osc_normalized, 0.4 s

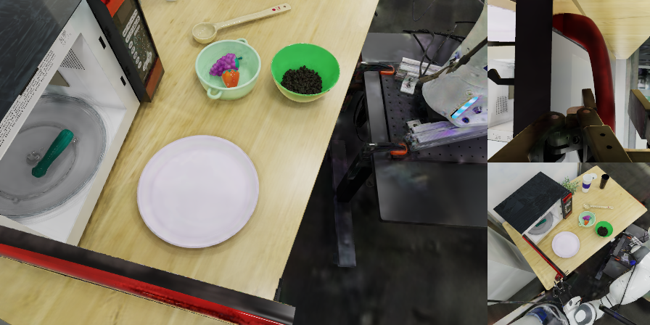R 449 589 150, 83 -40 -39, 43 90 -2, 33. Camera 464 547 637, 4 -45 -89, -100 -8 0

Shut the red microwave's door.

[-0.003, 0.000, 0.002, 0.000, -0.011, -0.001, 1.00]
